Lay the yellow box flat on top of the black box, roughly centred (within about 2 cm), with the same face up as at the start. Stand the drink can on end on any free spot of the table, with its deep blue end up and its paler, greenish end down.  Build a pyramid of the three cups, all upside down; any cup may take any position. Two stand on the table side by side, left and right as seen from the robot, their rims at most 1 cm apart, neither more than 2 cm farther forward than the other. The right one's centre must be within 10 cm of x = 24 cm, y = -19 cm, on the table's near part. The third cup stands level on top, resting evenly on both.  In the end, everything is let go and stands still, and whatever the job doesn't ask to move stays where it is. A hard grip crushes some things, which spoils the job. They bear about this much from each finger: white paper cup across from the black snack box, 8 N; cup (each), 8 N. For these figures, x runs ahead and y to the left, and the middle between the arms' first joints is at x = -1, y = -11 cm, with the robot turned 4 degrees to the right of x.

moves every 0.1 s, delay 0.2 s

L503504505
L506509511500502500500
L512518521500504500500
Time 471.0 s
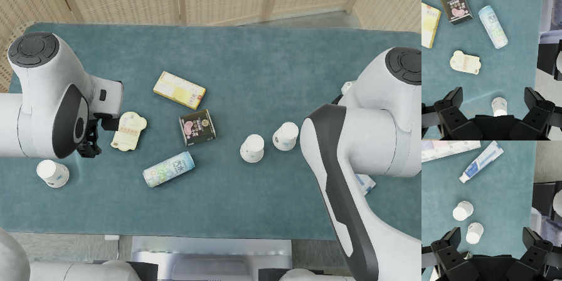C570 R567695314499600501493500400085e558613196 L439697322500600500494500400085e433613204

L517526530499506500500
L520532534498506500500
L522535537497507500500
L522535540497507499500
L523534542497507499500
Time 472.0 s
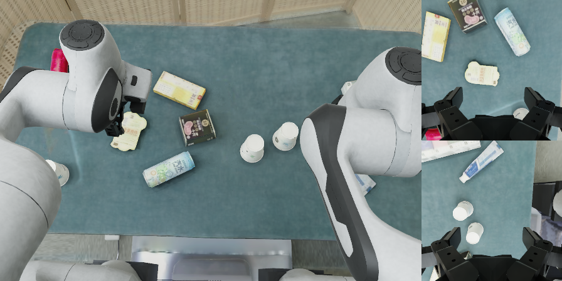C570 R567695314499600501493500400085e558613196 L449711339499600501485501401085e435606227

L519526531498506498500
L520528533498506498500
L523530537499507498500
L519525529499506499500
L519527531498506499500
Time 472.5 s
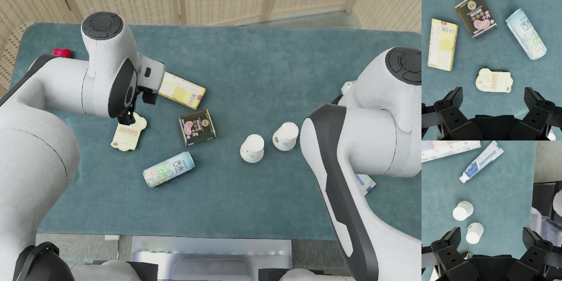C570 R567695314499600501493500400085e558613196 L455720350499600501478501402085e437605243

L520529533498507499500
L521531538499507499500
L516526530499506499500
L517528532499506499500
L517530533499507500500
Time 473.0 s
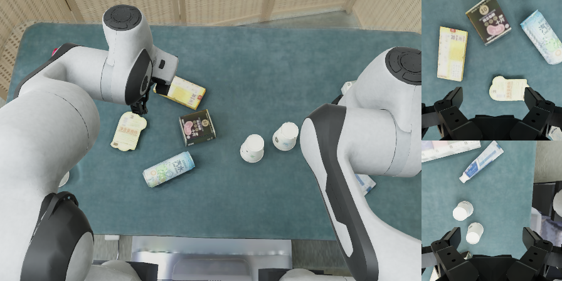C570 R567695314499600501493500400085e558613196 L462728360500600501472501404085e440607258

L520531538499508500500
L516526530499507500500
L516528532500507500500
L516530534500507501500
L517532538500508501500
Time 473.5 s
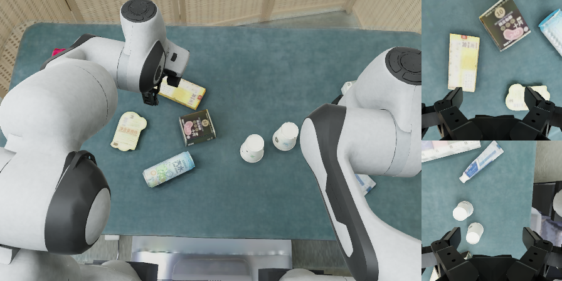C570 R567695314499600501493500400085e558613196 L468736369501600500467500406085e442612271

L514526531500507501500
L513528529500507501500
L511527526500506501500
L510526524500506501500
L509524522500506501500
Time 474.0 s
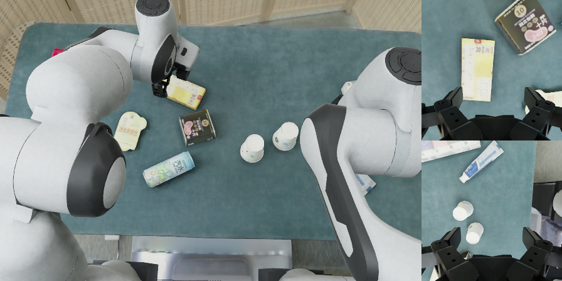C570 R567695314499600501493500400085e558613196 L473744378501600500462500407085e445618282

L508521519500505501500
L507518516501505501500
L505516513501504501500
L504515510501504501500
L503515508500504501500
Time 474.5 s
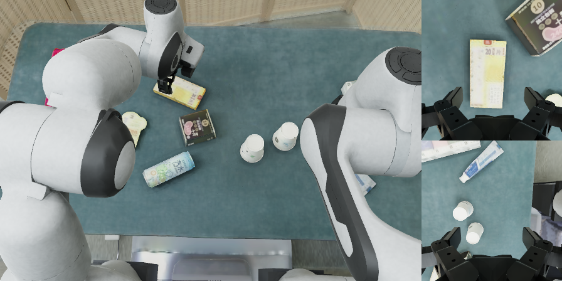C570 R567695314499600501493500400085e558613196 L476750383501600499459499409085e447623289

L502515507500504501500
L502516507501503501500
L502514507501503501500
L502511506501503501500
L501508505500503501500
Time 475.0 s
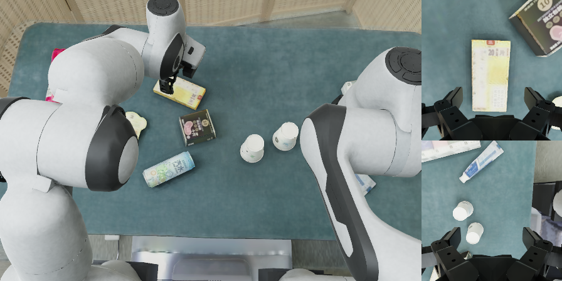C570 R567695314499600501493500400085e558613196 L477753385501600499458500409085e447625292

L501506505501503501500
L501506504501503501500
L501505503
L501505502
L501503501
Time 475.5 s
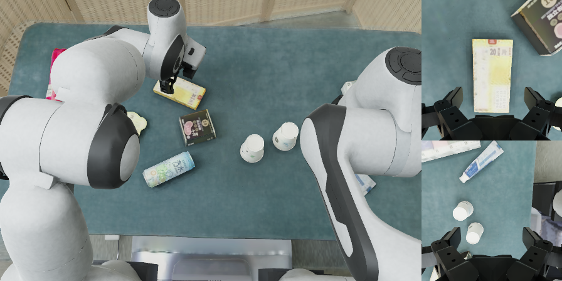C570 R567695314499600501493500400085e558613196 L477755386500600500457500410085e448626293

hold
hold
hold
hold
hold
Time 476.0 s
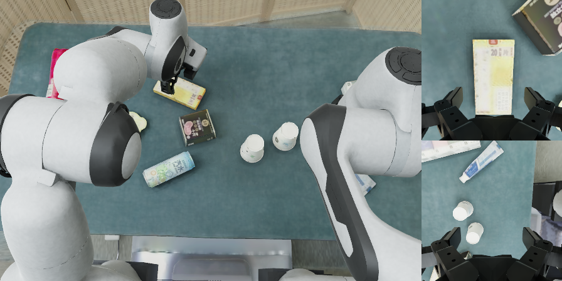C570 R567695314499600501493500400085e558613196 L477756386500600500456500410085e448627294

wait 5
L499503499
L500508499
L500519499
L500528499
L500530499
L499530498
L499526499
L499522500
L499518501
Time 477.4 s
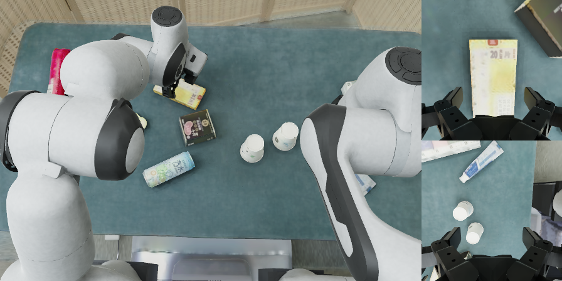C570 R567695314499600501493500400085e558613196 L478764386501600500455500410085e449630297

L498515502
L498512502
L498512503
L498512503
L498513503
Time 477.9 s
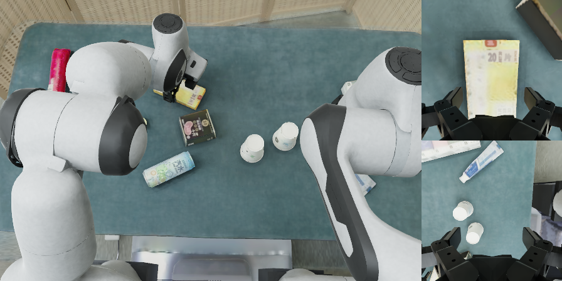C570 R567695314499600501493500400085e558613196 L478769385501600500455500411085e449632299

L498511504
L498509504
L498506504
L498505504
L498504504
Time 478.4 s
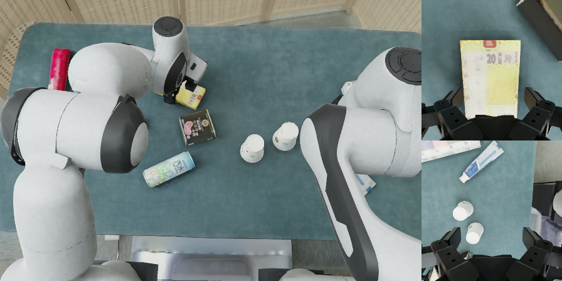C570 R567695314499600501493500400085e558613196 L478771385501600500455500411085e449634300

L498504504
L499503503
L500502502
L501501500
hold
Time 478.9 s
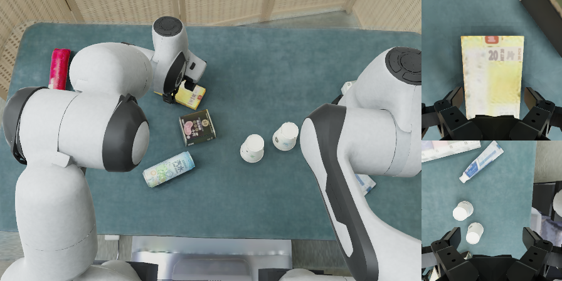C570 R567695314499600501493500400085e558613196 L477772386500600500455500411085e450634301

hold
hold
hold
hold
L499499499500500500460
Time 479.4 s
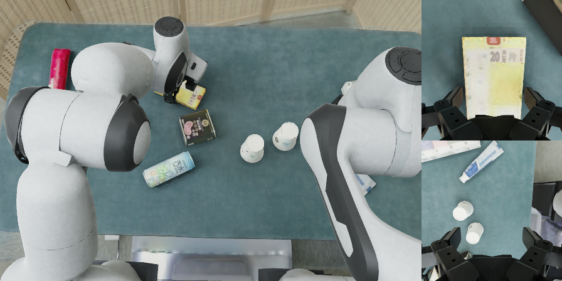C570 R567695314499600501493500400085e558613196 L478773386500600500456500410085e450635301

L500499499500500500460
L500499499500500500460
L500499499499500500460
L500501498499500500460
L500501498499500500460
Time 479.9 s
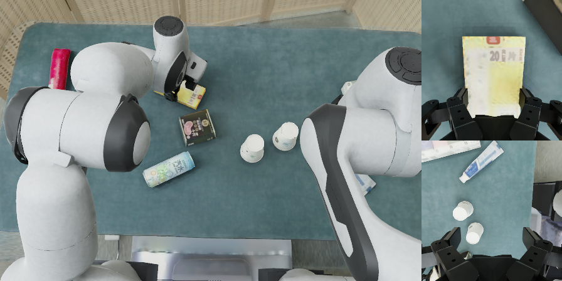C570 R567695314499600501493500400085e558613196 L477772387500600500456500410064e450635301

L500501498499500500460
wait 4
L500494499
L500487499
L500468498
L500449498
L505433490500498500490
